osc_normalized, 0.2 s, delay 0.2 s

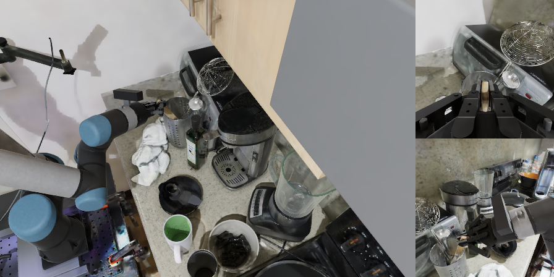R 448 210 262, 74 50 -45, 65 -71 27, 9. Camera 325 -474 997, 24 54 -81, 92 -40 0

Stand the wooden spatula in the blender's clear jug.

[-0.009, 0.011, 0.064, 0.059, 0.030, -0.216, 0.99]
